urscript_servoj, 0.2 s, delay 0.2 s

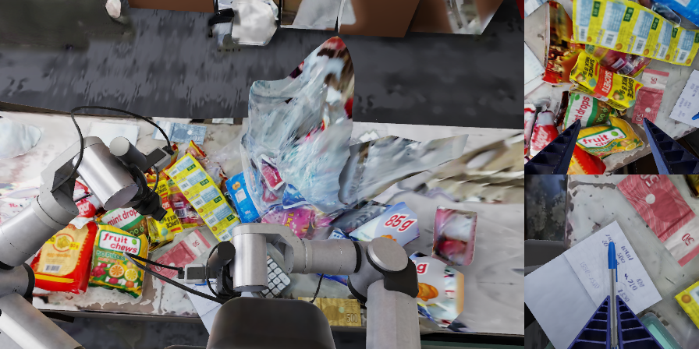R joints -74 -24 60 -110 -69 87 -89, 256 92 57, -3 34 -94, 100 9 0, 9. L joints -73 79 -42 -105 90 95 78, 407 266 194, 21 -5 -98, -56 -82 -8, 77. Camera 71 -12 1100, 42 1 -91, 5 -100 1
servoj([-1.2988, -0.4155, 1.0465, -1.9246, -1.2101, 1.5271, -1.5594]) # right
rq_move(233) # right
servoj([-1.2764, 1.3714, -0.7406, -1.8385, 1.5758, 1.6529, 1.3537]) # left
rq_move(66) # left

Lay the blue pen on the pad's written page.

servoj([-1.2855, -0.3681, 1.0940, -1.8483, -1.1743, 1.4747, -1.6343]) # right
rq_move(255) # right
rq_move(67) # left
